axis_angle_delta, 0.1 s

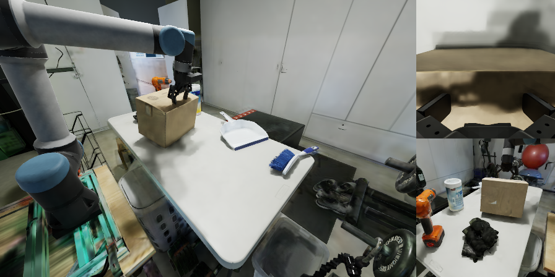R 545 40 209, -8 23 -97, -95 -30 0, 85. Camera 138 -602 447, 58 62 -53, 72 -69 -2

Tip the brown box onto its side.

position: 0.5 -1.4 -0.3; rotation: 0.96 0.28 0.00 4.1; gripper: 8.5
